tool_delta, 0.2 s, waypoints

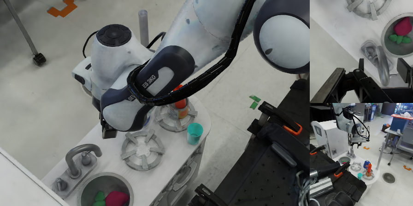R -132 935 512, -15 99 -6, 21 -3 -98, 55. Camera 1146, 0 85 53, 100 0 0

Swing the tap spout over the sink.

R465513531502495476501
